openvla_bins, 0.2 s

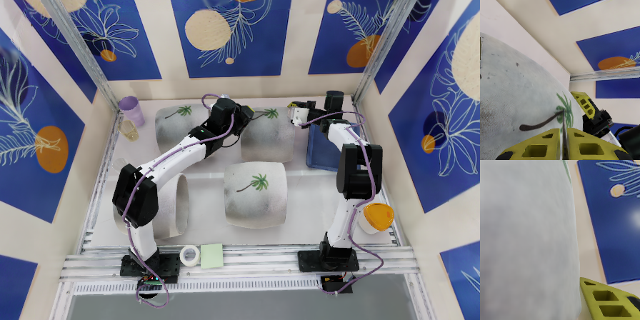R 193 -196 1035, -74 -33 59, 10 -92 -38, 18. L 34 -165 928, 55 -45 71, 44 -56 -70, 3. Camera 988, -2 -50 -86

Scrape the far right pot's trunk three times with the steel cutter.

128 129 128 127 128 128 32 128 129 130 128 128 127 0
